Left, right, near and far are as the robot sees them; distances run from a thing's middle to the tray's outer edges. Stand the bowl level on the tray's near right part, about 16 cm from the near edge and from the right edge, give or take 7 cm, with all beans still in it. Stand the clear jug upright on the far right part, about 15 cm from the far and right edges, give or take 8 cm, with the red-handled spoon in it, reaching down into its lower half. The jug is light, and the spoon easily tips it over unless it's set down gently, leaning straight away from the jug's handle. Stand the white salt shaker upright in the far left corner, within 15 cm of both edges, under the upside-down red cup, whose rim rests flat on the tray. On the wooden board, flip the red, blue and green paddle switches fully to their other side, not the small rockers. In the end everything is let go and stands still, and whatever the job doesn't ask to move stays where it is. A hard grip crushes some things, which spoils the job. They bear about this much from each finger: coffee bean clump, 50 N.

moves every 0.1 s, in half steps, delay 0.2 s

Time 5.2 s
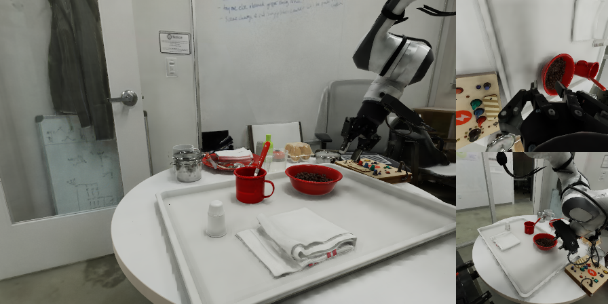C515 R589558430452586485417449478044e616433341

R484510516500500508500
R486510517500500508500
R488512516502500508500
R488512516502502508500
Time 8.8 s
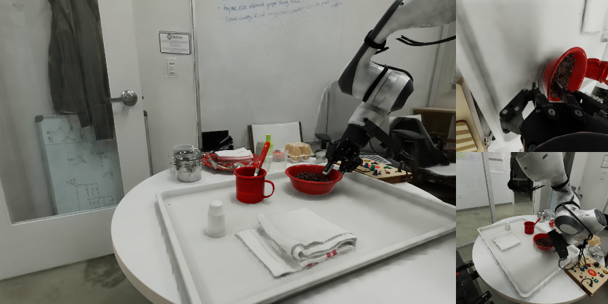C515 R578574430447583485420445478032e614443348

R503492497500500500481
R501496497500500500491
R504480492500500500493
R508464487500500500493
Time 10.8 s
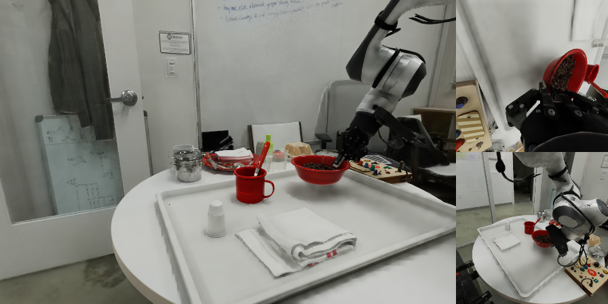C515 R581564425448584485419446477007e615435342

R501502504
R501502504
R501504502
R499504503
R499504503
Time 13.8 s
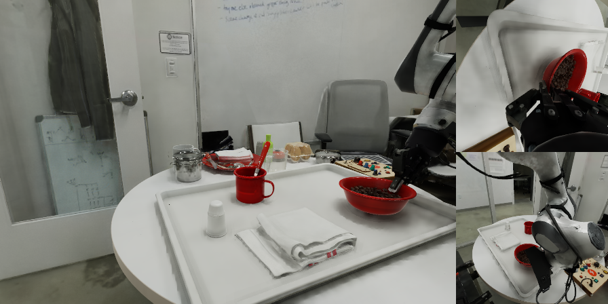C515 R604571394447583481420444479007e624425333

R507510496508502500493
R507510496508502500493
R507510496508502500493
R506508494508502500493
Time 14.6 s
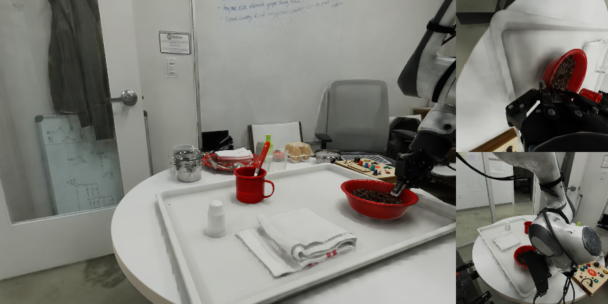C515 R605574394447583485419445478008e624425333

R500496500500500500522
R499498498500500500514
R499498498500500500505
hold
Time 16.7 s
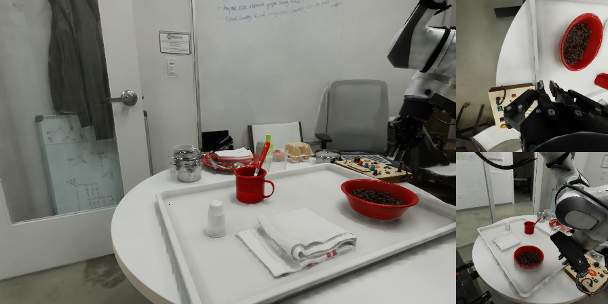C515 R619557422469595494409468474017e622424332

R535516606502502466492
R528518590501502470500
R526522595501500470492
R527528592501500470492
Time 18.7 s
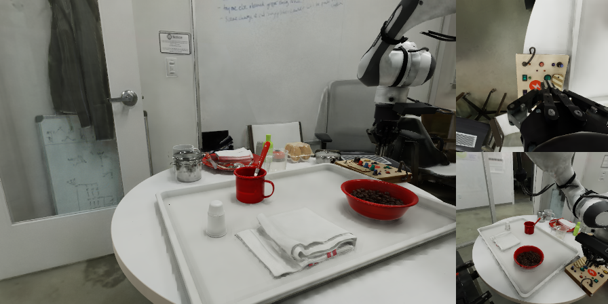C515 R628564452495600500404496473001e615442348

R507520515499502490499
R504518513497500490499
R501514510498500494499
R500508506
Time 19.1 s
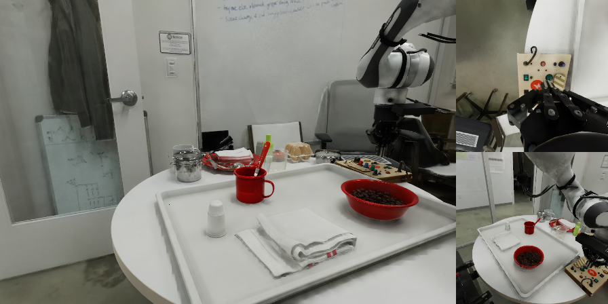C515 R628565453498600500404498474001e615444349

hold
R503496497
R503494495
R500494494
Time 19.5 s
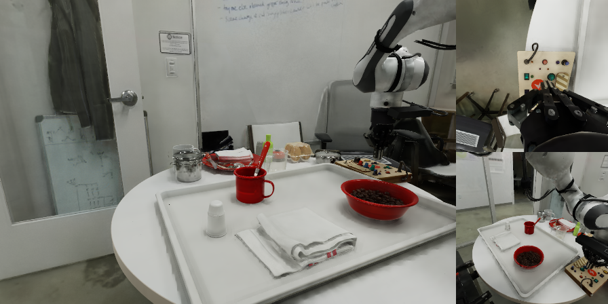C515 R628567455500600500403500474001e614446350

R498496492
R498496492
R498496492
R498496492
R498496494
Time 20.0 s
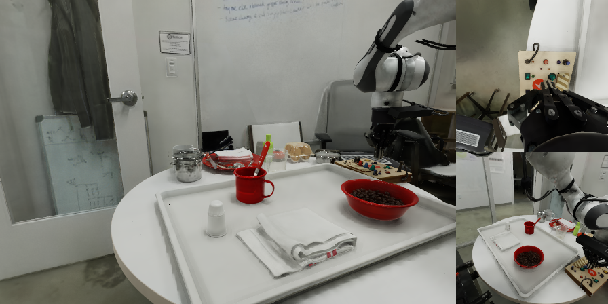C515 R629566455500600500403500474001e614446350

R497496497
R497496497
R499496496
R499496496
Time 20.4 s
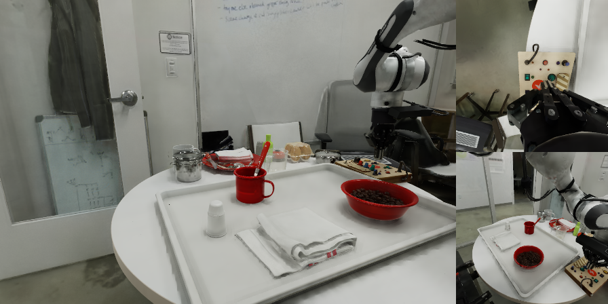C515 R629566454500600499403500474001e614446350

hold
hold
hold
R499502496
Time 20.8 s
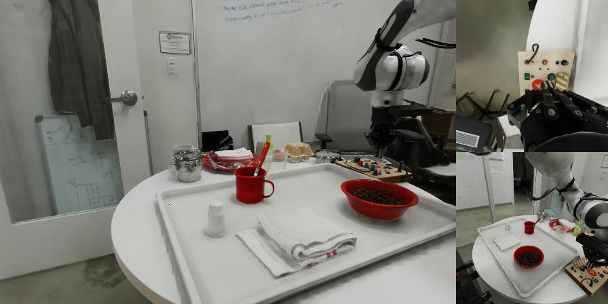C515 R628566454500600499403500474001e614446350

hold
hold
hold
hold
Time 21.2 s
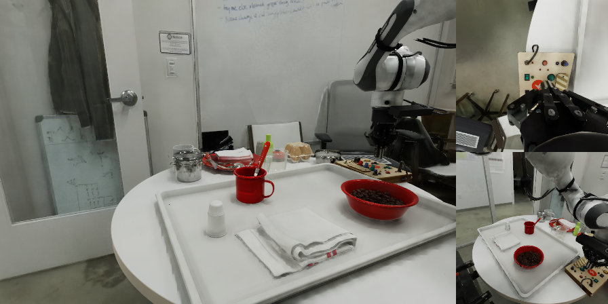C515 R628566454500600499403500474001e614445350

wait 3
R503524501
R503546503
R501552504
R503552510
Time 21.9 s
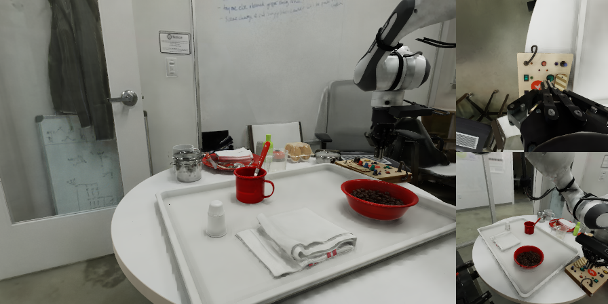C515 R628566453499600499403499474001e614445350

R493540513
R485528511
R478520511
R473516508
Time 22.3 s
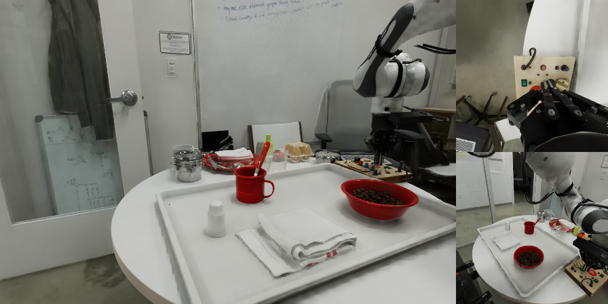C515 R627571451499600497403498474001e614447350

R475514506
R477514505
R483512505
R489510506503502497499
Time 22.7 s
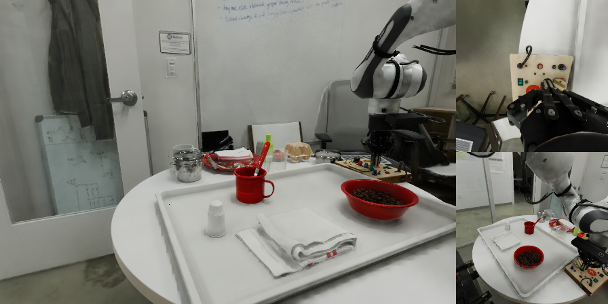C515 R624572452498600498404497473001e614447350

R519512513
R542512520
R543512537
R535512552
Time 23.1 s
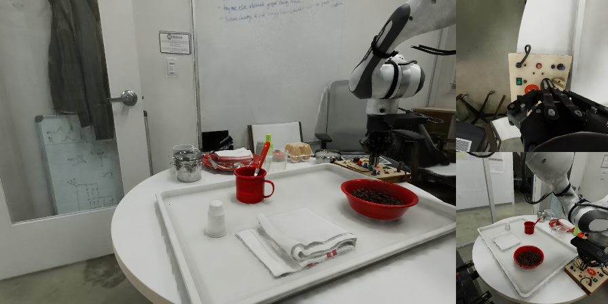C515 R624572452498600498404498473001e614448351

R513512563
R493516565
R475520548
R465522530
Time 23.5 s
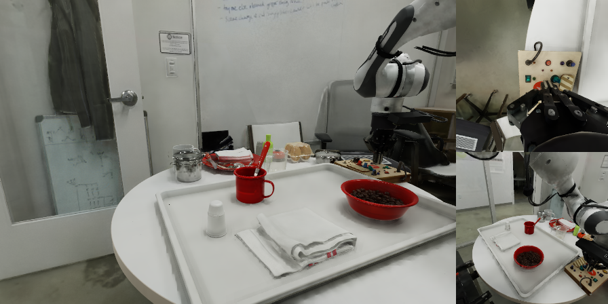C515 R628571456498600500403498474001e616449352

R463522516
R463518508
R469514508498502494499
R473514506498502494499
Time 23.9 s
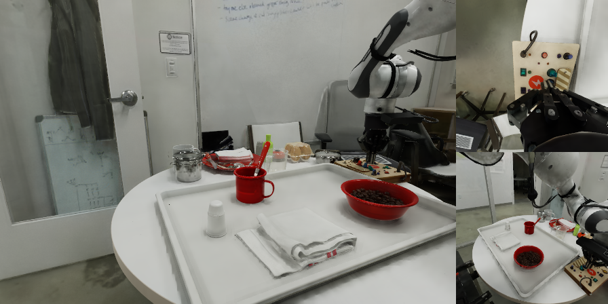C515 R624572458497600500404497472001e615452353

R479514507498502494499
R487514506498504494499
R521516514498504494499
R551516522
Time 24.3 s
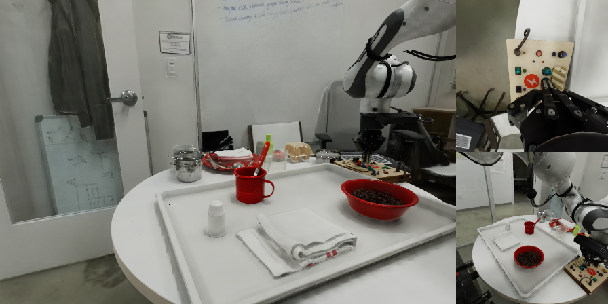C515 R621572458498600500404498472001e614452353

R550516539
R540516553
R513516561
R491520566
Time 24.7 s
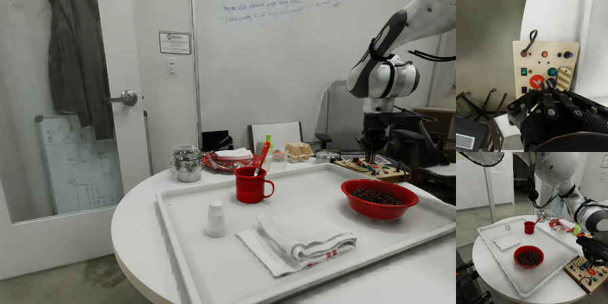C515 R626571460498600500403498474001e615454354

R473522546
R463524528
R461522515
R460518506
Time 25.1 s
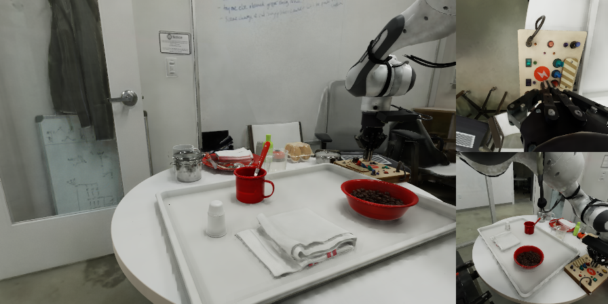C515 R625571465498600500404498473001e616458356

R466516504
R472516505
R478516503
R484516503
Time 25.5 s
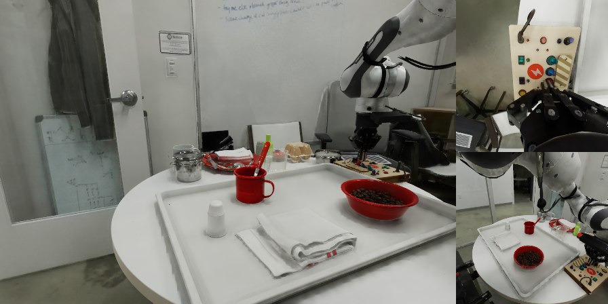C515 R620572466498600500404498473001e615459356

R496492508
R507466510
R509468510
R508474506
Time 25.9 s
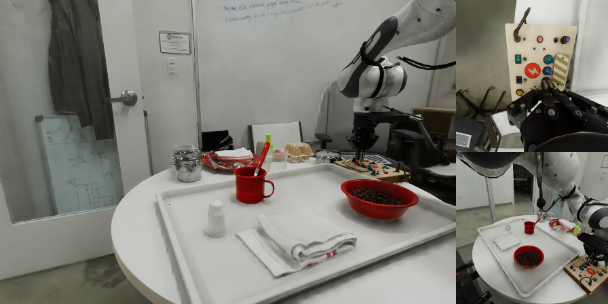C515 R619571466498600500404498473001e614459356

R505488503
hold
R503506501
R503506501
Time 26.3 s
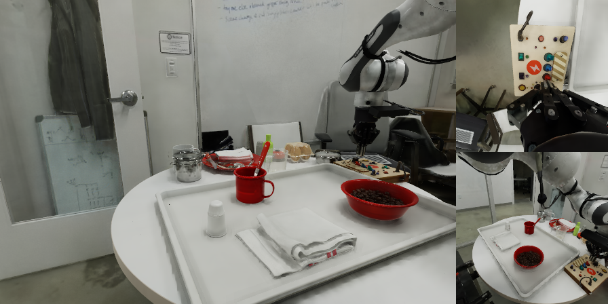C515 R620567467498600500404498473001e615457355

R501506504
R500506506
R498506507
R498508507
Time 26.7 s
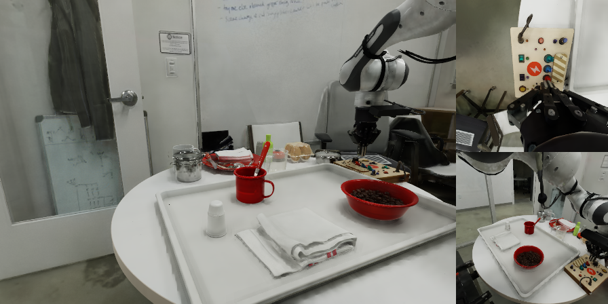C515 R620566466499600499404498474001e614457355

R499508504
R501504504
hold
hold
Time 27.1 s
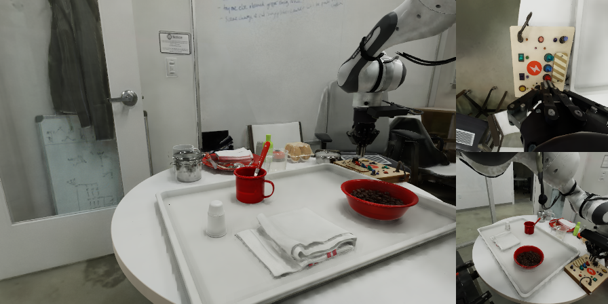C515 R620567467500600499404500474001e614458356

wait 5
R491476497503502501499
R484450495503504503499
R455442491508512504514
R429440482509518503500
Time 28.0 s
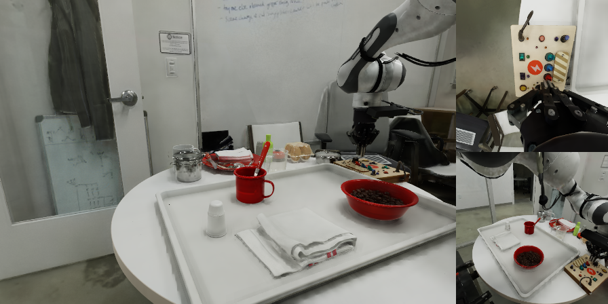C515 R620567467500600499403500474001e613458356

R414448473512520505500
R404462469514524504500
R406472467516526503500
R409476464516528505500
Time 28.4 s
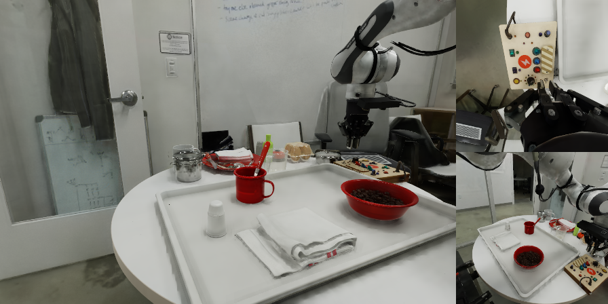C515 R610559468499600503402500482015e610454353

R440482469514520504500
R442480468514520506500
R438478469514524506500
R423476468517526507500
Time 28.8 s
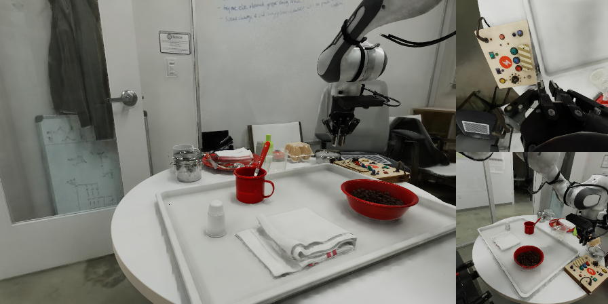C515 R597557466500600510400501492015e603448349

R439480471513520507500
R433480468513520507507
R432478471514522506507
R424476471517526507505
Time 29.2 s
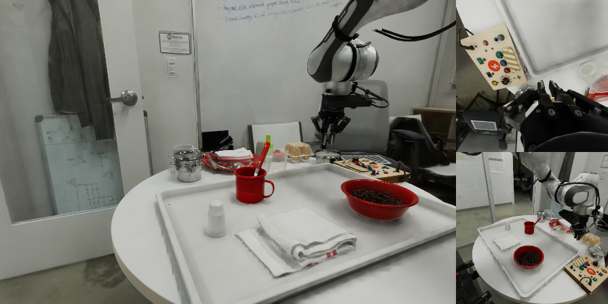C515 R586555464500599515400500503016e598445345

R443480472514520506500
R440480471514520506505
R437480472514522506505
R426476471516526505505
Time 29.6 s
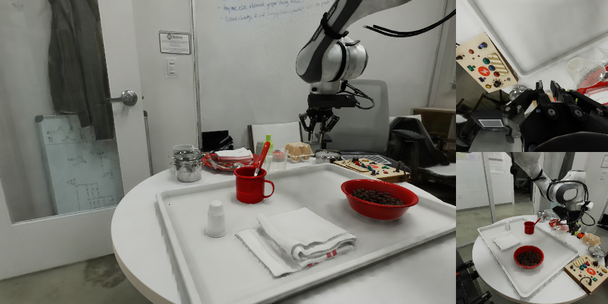C515 R574552462501598521401498513022e593443341

R445480473512518505500
R444486476514518504505
R452490480514518504505
R453494483514520504505
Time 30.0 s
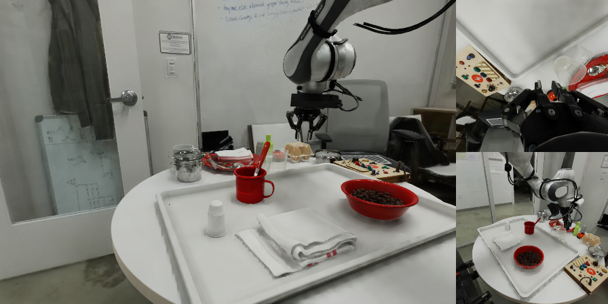C515 R562550460501596527403494524027e586442337

R455496485513516502500
R470500491511512501500
R485512498510508499500
R497520505508506500500
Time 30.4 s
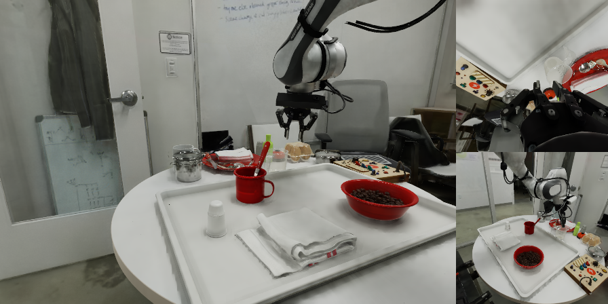C515 R553549458502595531406491533033e582442334

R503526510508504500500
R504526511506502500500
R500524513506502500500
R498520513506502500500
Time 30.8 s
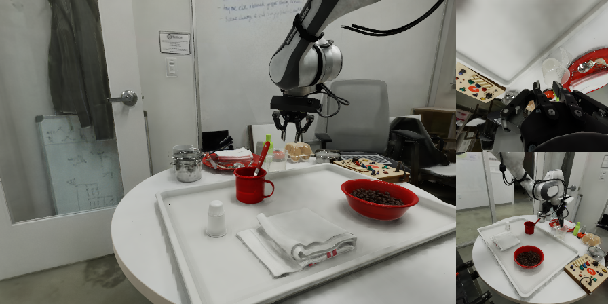C515 R552551458503595532407491535033e581443334

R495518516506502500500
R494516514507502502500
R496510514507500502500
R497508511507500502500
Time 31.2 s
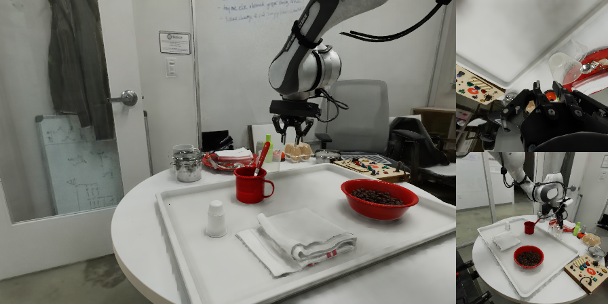C515 R552554458504595532407491536033e580445334

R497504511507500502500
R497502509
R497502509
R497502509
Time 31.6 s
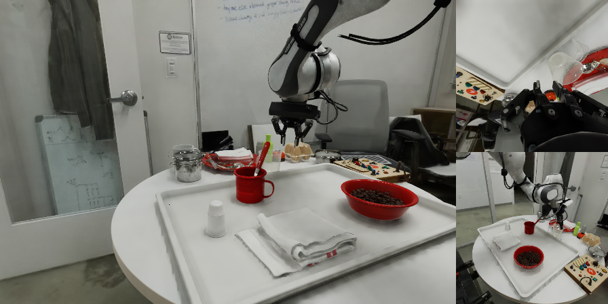C515 R552555459504594533407491536033e579446335

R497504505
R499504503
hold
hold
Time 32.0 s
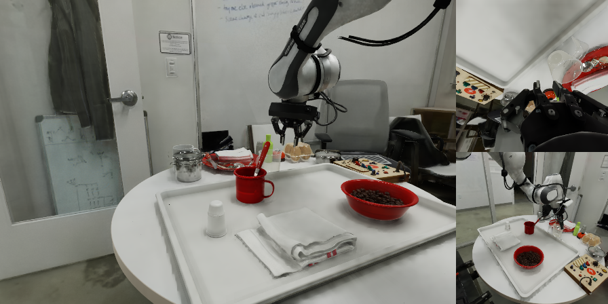C515 R552555460503594535407490536033e579446335

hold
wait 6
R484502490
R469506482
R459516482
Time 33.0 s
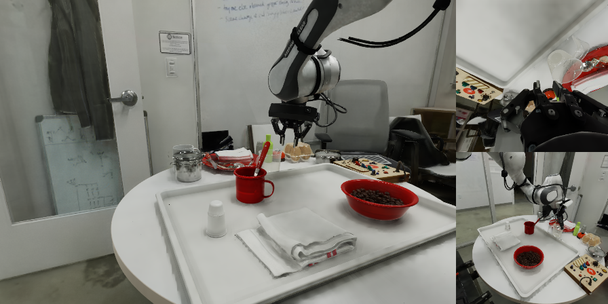C515 R552555460503593536407490536033e579447335

R457524484
R472540498
R487550512
R498556526
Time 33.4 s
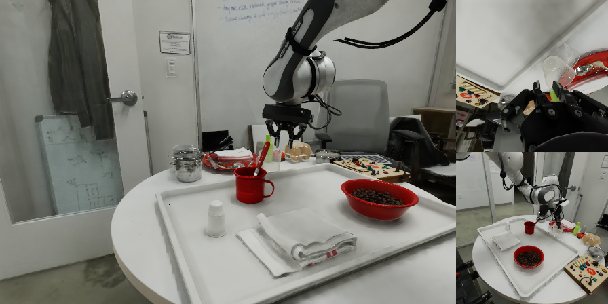C515 R546557457502594535407489536033e577448334

R500558534
R499542532
R496526528
R495512523
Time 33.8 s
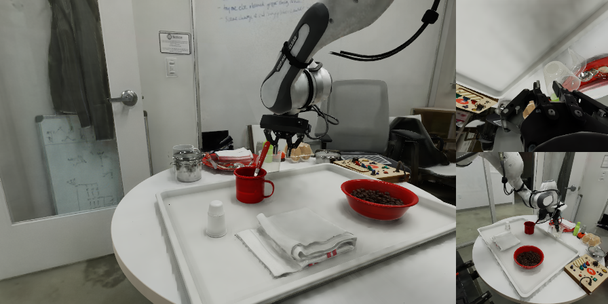C515 R546564457504594535407490536033e576452336

R493504519
R493502517
R494502514
R498504513498500501467
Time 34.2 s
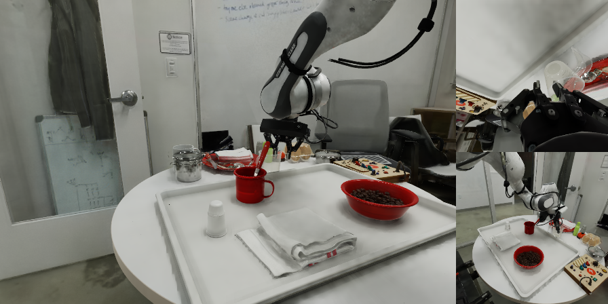C515 R546566459504593535407490536033e576454337

R499506509498500501467
R499506503497500499470
R499504498497498499479
R500500494497498499489
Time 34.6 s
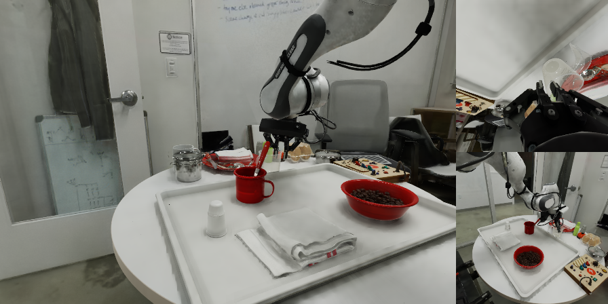C515 R545567461503593536407489536016e576456338

R500498494497500499495
R503478491497500499495
R507458487497500499495
R508428485
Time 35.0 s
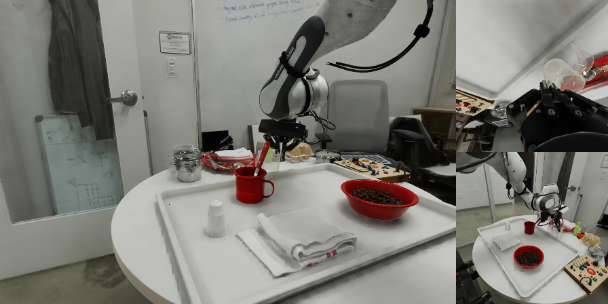C515 R545567461503593536407489536005e576456338

R511402482
R514416479
R516442476
R519472473498498494495
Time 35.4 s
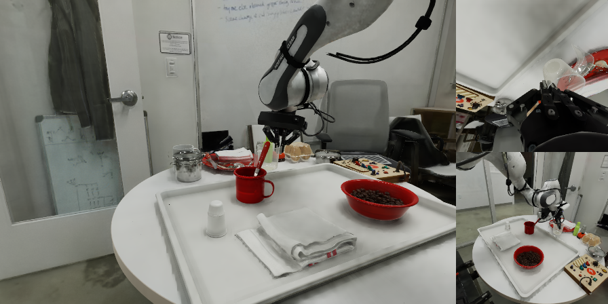C515 R544560462502594535408488537005e577453338

R519490475500496494495
R520494477500496494495
R516490478500496494495
R515488483503498495495
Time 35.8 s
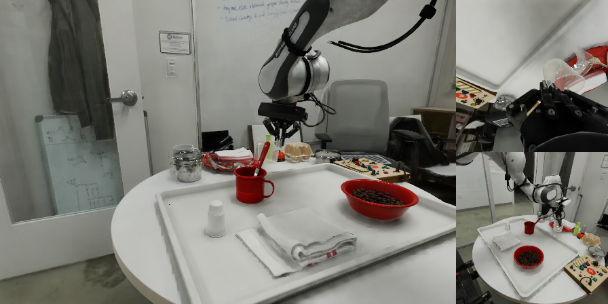C515 R544556461501594534408488537005e578450336

R514492485
R512498490
R507504496
R504506501
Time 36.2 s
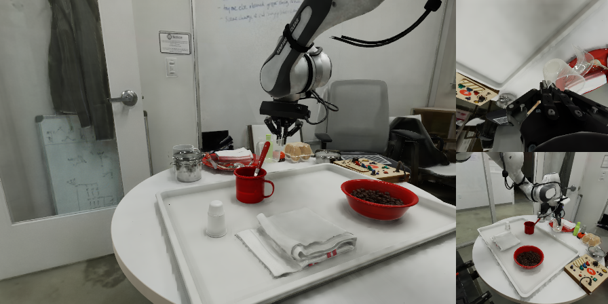C515 R545554459503594535407490536005e578448334

R499504504
R497502505
R495500506
R495500506
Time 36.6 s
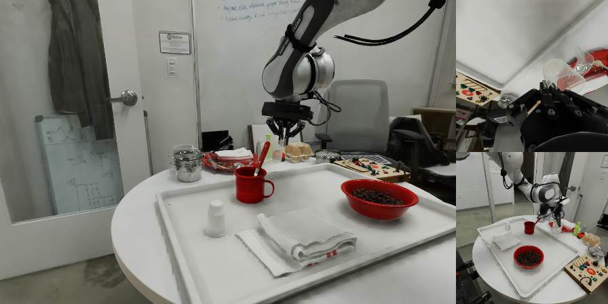C515 R547554458503594535407490536005e578446334

R497500505
R497500505
R497500505
R497500505
R497500505
R519502486500502500495
R540502467500506500495
R560504445498508501495
R575500426498510501495
R579496412498510501495
R558492425498506501496
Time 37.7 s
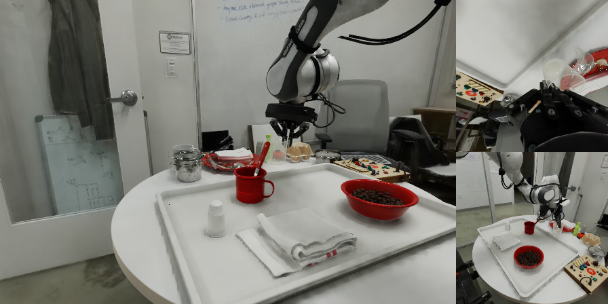C515 R551555457504593536408490537004e578445333

R558492419496506501496
R562492418497508503496
R573494412499508503496
R559494427499508503496
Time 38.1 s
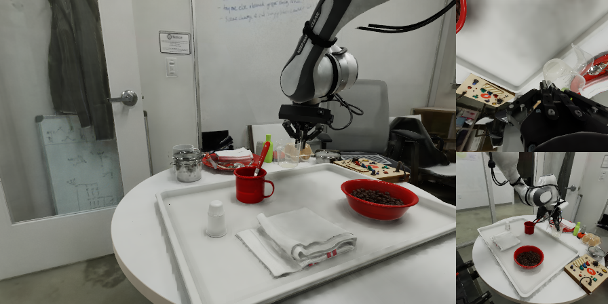C515 R560555449506593536409490540004e580438328

R560494424499508503496
R563494421499508503496
R570494415499508503496
R556494430499506503496
